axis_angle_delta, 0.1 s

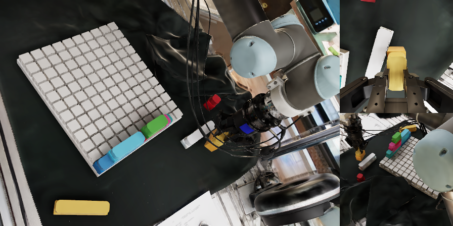R 717 167 95, 0 0 -100, 84 54 0, 22. Camera 775 -386 768, -21 52 -83, 40 82 41

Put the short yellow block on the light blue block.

position: -0.8 -4.6 4.2; rotation: 0.00 0.00 -1.00 2.5; gripper: 0.0
